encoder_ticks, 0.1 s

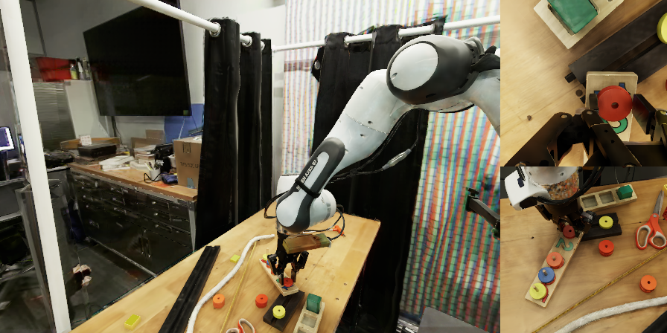R joints -25 34 16 -122 -8 152 20, 544 -59 53, -5 10 -99, 40 91 7, 35. Camera 138 476 597, 70 -67 -24, -69 -72 -3
1768,2438,2229,654,1958,3780,2271,35

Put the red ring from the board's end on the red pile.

1750,2394,2246,641,1974,3741,2260,0
